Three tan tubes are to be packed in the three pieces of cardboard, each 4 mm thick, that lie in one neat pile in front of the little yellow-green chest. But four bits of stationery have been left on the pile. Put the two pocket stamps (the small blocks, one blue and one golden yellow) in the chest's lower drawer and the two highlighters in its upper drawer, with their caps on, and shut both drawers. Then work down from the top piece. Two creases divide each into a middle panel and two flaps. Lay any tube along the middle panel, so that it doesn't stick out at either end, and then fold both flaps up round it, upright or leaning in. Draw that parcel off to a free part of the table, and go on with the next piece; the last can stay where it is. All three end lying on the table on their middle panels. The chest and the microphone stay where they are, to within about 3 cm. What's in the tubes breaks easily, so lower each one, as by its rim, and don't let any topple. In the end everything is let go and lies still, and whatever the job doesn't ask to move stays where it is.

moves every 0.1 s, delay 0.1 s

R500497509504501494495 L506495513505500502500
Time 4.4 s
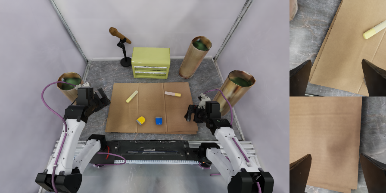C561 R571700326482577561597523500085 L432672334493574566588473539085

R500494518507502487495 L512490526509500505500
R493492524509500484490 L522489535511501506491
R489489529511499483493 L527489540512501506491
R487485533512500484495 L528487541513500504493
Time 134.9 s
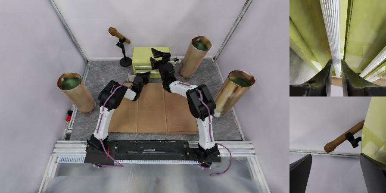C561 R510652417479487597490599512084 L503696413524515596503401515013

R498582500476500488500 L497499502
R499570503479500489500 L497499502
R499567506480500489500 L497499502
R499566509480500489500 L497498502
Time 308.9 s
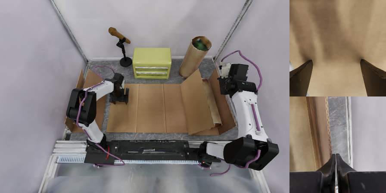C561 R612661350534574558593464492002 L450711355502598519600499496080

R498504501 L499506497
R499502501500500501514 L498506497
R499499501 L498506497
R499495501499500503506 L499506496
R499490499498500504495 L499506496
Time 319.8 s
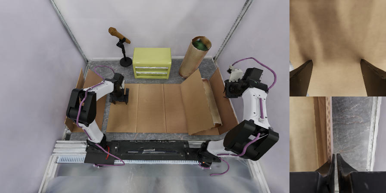C561 R616673349503583556600498498004 L450711355502598519600499496080

R507500500498500494496 L499506496
R505499500498500493496 L498506497
R502497500497500492496 L498506497
R500496499496500490497 L499506496
R499494499495500489497 L499506496
R499493498495501489498 L499506496
R501493497496501491498 L499506497
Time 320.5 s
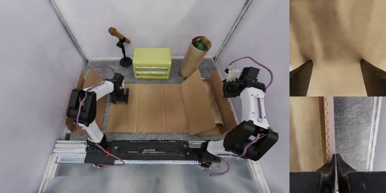C561 R614673350505584554600493500003 L450711355502598519600499496080

R501492497496502492498 L499506496
R500490497496502492498 L499506496
R499489497496502492498 L498506496
R499488496496502493498 L498506497
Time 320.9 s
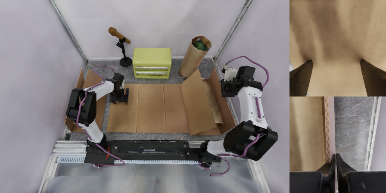C561 R612673350509585551599489501003 L450711355502598519600499496080

R499487496497503493498 L499506496
R501487496498503494498 L499506496
R502487496498503495498 L499506496
R504487496499503496498 L499506497
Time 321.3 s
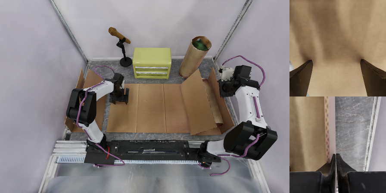C561 R611674350510586550599487502003 L450711355502598519600499496080

R504487496499503496498 L499506497
R504487496499503496498 L499506496
R504487496499503496498 L499506496
R504488496499503497498 L499506496
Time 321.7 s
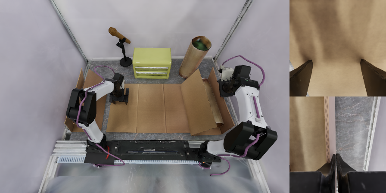C561 R611673350511586550599486502003 L450711355502598519600499496080

R503490497499503498498 L499506497
R502493499 L498506497
R500495501 L498506497
R499498502 L499506496
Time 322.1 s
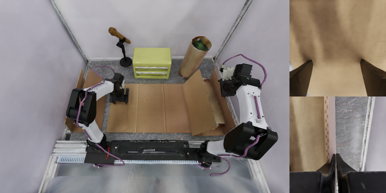C561 R612671348515587548599483500003 L450711355502598519600499496080

R499498503 L499506496
R499498503 L499506496
R499498504 L499506496
R499498504 L499506496
R499498504 L499506497
R499498504 L498506497
R499498504 L499506496
R499498504 L499506496
R504499504503500499498 L499506496
R509500505503500499498 L498506497
R517501506504500497498 L499506497
R524502508504499496498 L499506496
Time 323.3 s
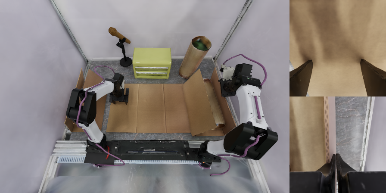C561 R612671348515587548599483500002 L450711355502598519600499496080

R530503508505500496498 L499506496
R534505507504500495498 L499506496
R533506509504499495498 L499506496
R530506510503497495498 L499506497
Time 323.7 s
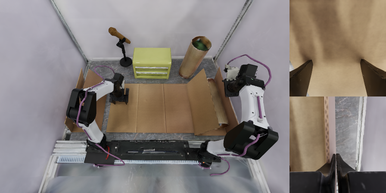C561 R620671348518586548598481497003 L450711355502598519600499496080

R524504510503497495498 L498506496
R522504510503497495498 L498506497
R520503509504497495498 L499506496
R520504508503498495498 L499506496
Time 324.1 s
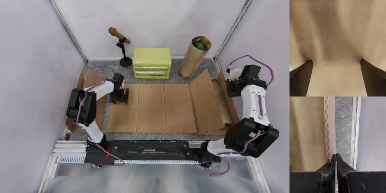C561 R624672349520585548598479497003 L450711355502598519600499496080

R518504508503498496498 L499506496
R514506508503497496498 L499506496
R512509507503497496498 L499506496
R512510507503498496498 L499506496
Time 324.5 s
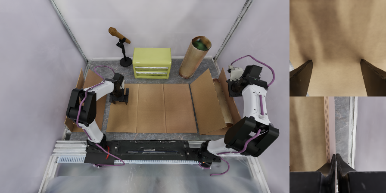C561 R625673349521585549597478497003 L450711355502598519600499496080

R512512507503498496498 L498506497
R512513507503498495498 L498506496
R511512507503498495498 L499506496
R510511507503497496498 L499506496
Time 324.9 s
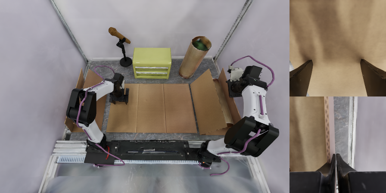C561 R626674349521585549597478496003 L450711355502598519600499496080

R509509507502497496498 L499506496
R509509507502497496498 L498506496
R509509507502497496498 L499506496
R509509507502497496498 L499506496
R509509507502497496498 L499506496
R509509507502497496498 L499506496
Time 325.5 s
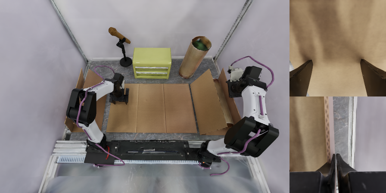C561 R626674349522584549597477496003 L450711355502598519600499496080

R509509506502497496498 L499506496
R509509506501497496498 L499506496
R509509506501497497498 L498506497
R509509506501497497498 L498506497
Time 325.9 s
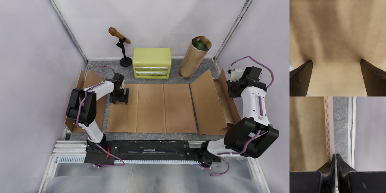C561 R626674349522584550597477496003 L450711355502598519600499496080

R509509506501497497498 L499506496
R510506506501497497498 L499506496
R510503506501497497498 L499506496
R514500506501497496498 L499506496
R518497507500497496498 L499506496
R523497507500497495498 L499506497
R526497507500498495498 L498506497
R526498505500498494498 L498506497
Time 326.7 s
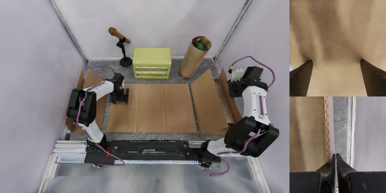C561 R628674350521584551597477498003 L450711355502598519600499496080

R522498504501499494498 L499506496
R520501504501500494498 L499506496
R519504504501500493498 L499506496
R519506504500500493498 L499506496
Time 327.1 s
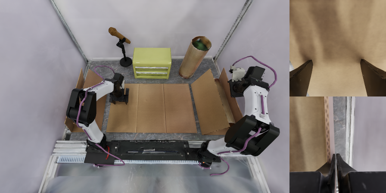C561 R628674350520584551597478498003 L450711355502598519600499496080

R519507504500500492498 L499506496
R518509504500500492498 L499506496
R518509504500500492498 L498506497
R518509504500500492498 L499506496
R518509504500500492498 L499506496
R518509504500500492498 L499506496
R518509504500500492498 L498506497
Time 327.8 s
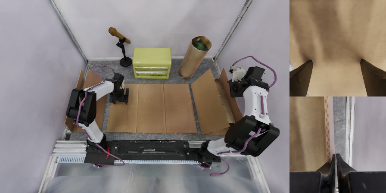C561 R628674350521583551597477498003 L450711355502598519600499496080

R518509504500500492498 L498506497
R518509504499500492498 L499506496
R518509504499500493498 L499506496
R518509504499500493498 L499506496
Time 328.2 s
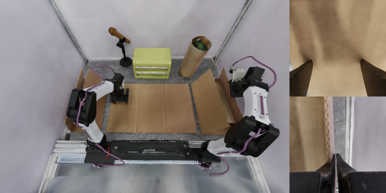C561 R628674350521583552597477498003 L450711355502598519600499496080

R518509504499500493498 L499506496
R518509504499500493498 L499506496
R518509504499500493498 L499506496
R518509504499500492498 L499506497
R500500500500500500498 L499506496
L499506496
L499506496
L498506496
R498500500500500500514 L498506497
R496500500500500500510 L498506496
R495501500500500500524 L499506496
R490503498499500503514 L499506496
R486497496499499504511 L499506496
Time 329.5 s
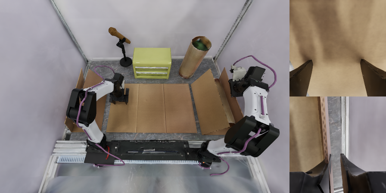C561 R631673351526581553596472496027 L450711355502598519600499496080

R482491495498499505500 L499506496
R477478495498498506500 L499506496
R475465494498498506500 L499506496
R473456494498499506500 L499506497
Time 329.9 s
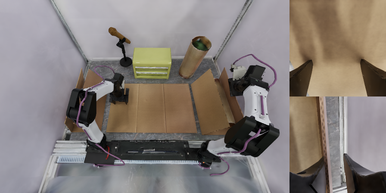C561 R630667352527580554596471496028 L450711355502598519600499496080

R471457490497500507500 L498506496
R464460486495500509500 L498506496
R460462484494500510500 L499506496
R460470484492501510500 L499506496
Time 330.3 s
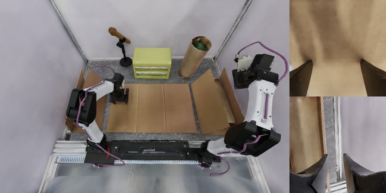C561 R626649354528576558595468496028 L450711355502598519600499496080

R463480484491501511500 L499506496
R471499484489501511500 L499506496
R478511483489502511500 L499506496
R483516484490502510500 L499506497
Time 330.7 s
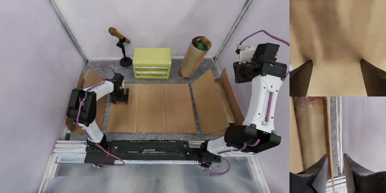C561 R621640353527577557595469496028 L450711355502598519600499496080

R484514487492501509500 L498506496
R485512490494500508500 L498506497
R485511491494500508500 L499506496
R486510492495500507500 L499506496
